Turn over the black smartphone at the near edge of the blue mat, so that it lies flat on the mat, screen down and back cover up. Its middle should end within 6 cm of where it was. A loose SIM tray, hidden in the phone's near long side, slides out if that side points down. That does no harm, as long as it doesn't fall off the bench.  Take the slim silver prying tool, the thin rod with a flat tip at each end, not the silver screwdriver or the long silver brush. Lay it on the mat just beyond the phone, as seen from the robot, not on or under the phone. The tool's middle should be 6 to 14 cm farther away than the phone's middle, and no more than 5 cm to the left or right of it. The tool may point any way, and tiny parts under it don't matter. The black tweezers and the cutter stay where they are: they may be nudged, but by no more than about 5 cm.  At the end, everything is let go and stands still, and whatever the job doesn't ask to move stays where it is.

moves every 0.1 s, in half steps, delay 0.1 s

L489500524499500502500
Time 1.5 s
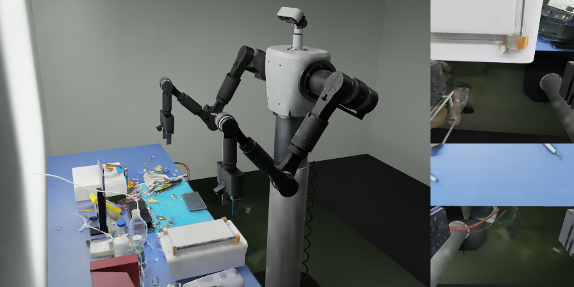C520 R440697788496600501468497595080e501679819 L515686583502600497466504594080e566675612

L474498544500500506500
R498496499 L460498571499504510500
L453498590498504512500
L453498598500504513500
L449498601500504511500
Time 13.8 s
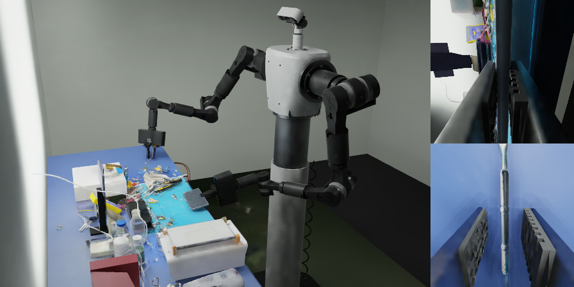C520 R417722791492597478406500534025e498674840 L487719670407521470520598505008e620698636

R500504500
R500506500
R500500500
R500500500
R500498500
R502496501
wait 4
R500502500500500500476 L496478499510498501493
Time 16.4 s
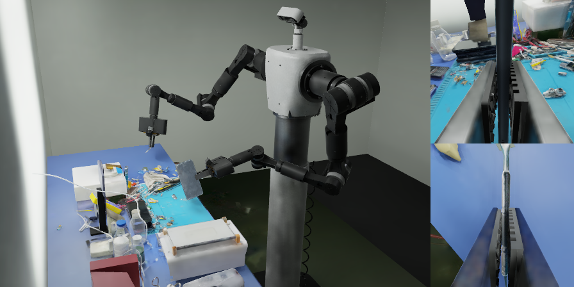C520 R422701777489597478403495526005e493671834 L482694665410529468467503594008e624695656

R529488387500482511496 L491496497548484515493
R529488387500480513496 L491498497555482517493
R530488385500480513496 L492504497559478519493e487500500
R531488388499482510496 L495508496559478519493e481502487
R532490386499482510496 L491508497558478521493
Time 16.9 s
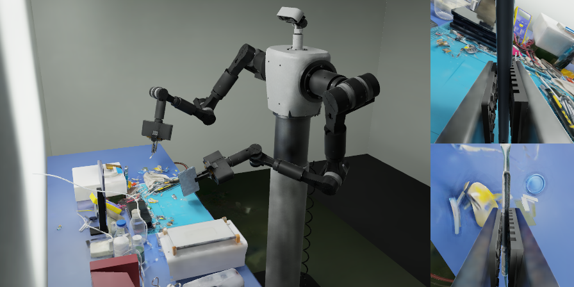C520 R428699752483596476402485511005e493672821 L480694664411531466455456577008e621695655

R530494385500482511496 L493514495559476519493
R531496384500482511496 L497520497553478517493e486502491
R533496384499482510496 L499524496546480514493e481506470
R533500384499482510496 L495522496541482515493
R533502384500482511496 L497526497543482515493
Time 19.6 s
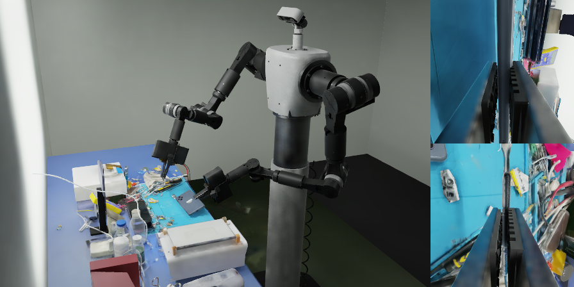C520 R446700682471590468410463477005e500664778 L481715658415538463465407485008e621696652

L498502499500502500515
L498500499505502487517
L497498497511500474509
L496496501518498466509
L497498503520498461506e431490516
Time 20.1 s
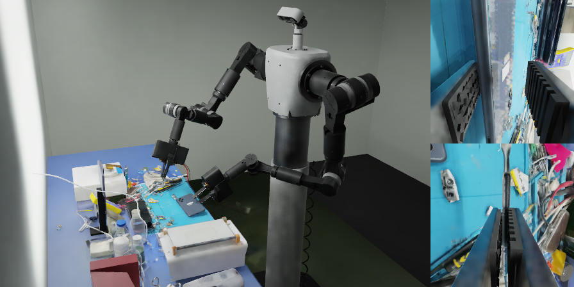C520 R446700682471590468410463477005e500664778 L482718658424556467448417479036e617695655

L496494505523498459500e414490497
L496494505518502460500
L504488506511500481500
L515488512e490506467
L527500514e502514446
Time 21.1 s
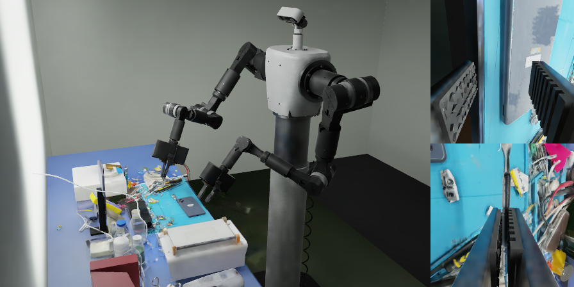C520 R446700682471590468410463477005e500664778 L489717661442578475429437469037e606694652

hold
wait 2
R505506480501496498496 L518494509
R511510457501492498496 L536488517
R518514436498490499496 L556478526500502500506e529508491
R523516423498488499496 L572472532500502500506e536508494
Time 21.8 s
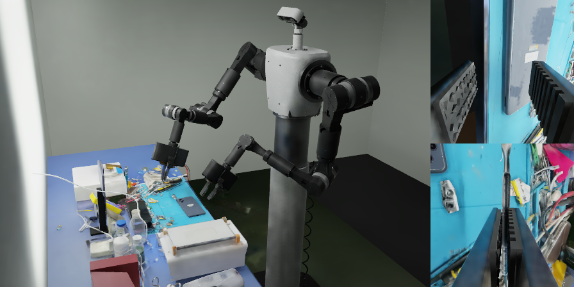C520 R447703675473590467411463473005e500661773 L495714664441577475429436469041e608694652

R526518420501488498496e499458449 L562472528
R527516418501486498496e497450448 L551480524
R520520426500486500496 L527490514
R520528431500490500496 L509498505
R518544455500494500496
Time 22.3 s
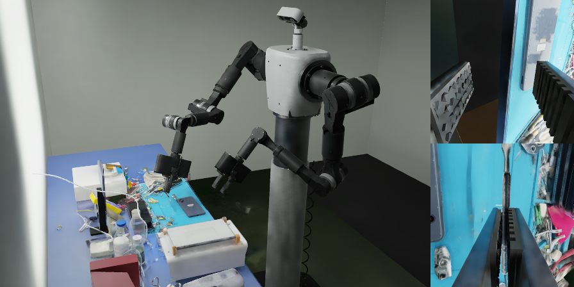C520 R453710655477590464415463463004e502653762 L505709668441577475430436470043e614695652

R512552477
R507548492e496490494
R502542501e492490499
R497528503
R499520502
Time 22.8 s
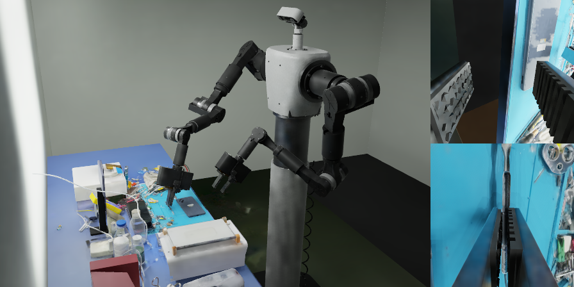C520 R454720652477590464415463462004e503650758 L505709668441577475430436470043e614695652

R500510500500500500514
R502504501501500498508
hold
hold
hold
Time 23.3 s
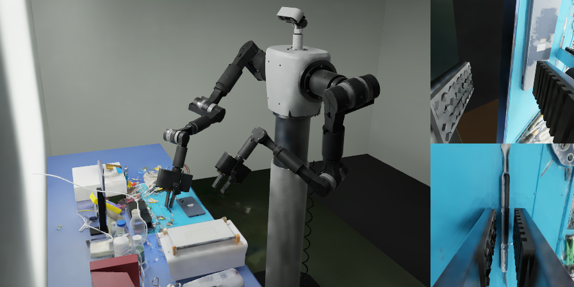C520 R454721652477590464415463462013e503649758 L505709668441577475430436470043e614695652

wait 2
R500500500500500500506
R500498500500500500506
R499478502500500500505
R500460500
R509440516499500502509e474506531
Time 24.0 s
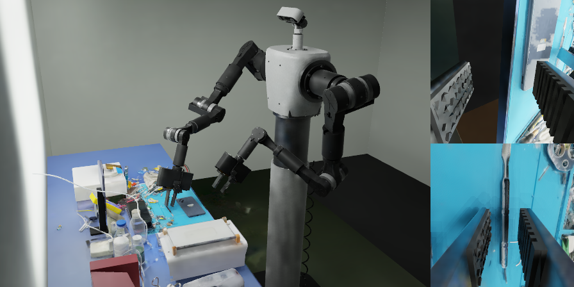C520 R455717652478591464415464461020e501650760 L505709668441577475430436470043e614695652

R517430536499500502508e467518550
R520434556501498504513
R529440563499498502511
R527456556500500500509
R518468545500500500506
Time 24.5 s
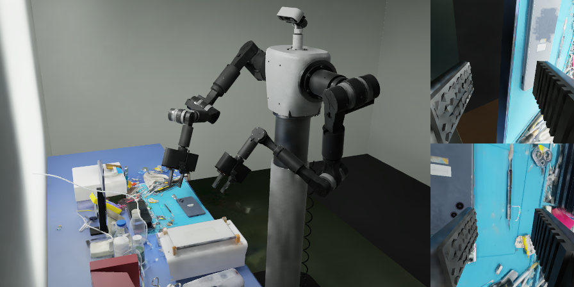C520 R461700664477590463415463461043e496654770 L505709668441577475430436470043e614695652

R509484522
R498496506
Re492494504
hold
hold
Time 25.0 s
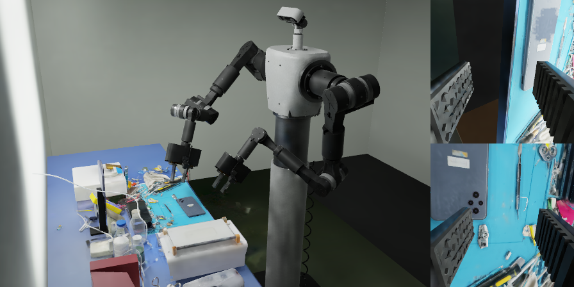C520 R463699667478591464415464461045e495656774 L505709668441577475430436470043e614695652

hold
hold
hold
hold
hold
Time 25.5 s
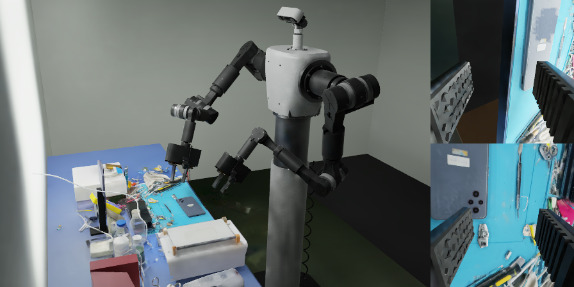C520 R463699667478591464415464461045e494656775 L505709668441577475430436470043e614695652

hold
hold
hold
hold
hold
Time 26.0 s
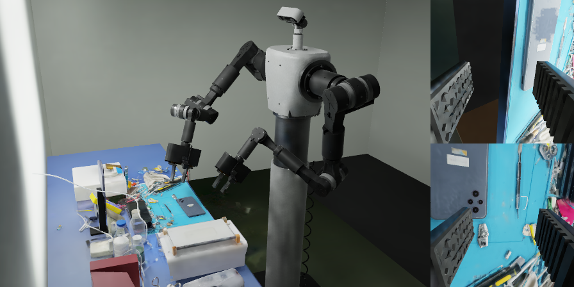C520 R463699667478591464415464461045e494656775 L505709668441577475430436470043e614695652

hold
hold
hold
hold
hold
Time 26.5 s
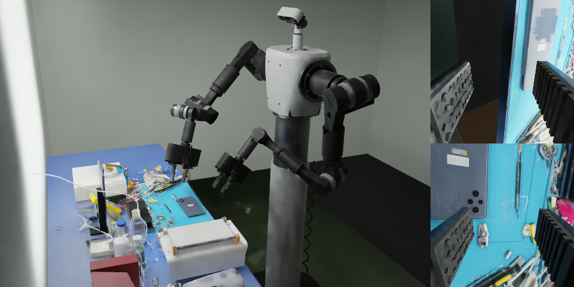C520 R463699667478591464415464461045e494656775 L505709668441577475430436470043e614695652

done
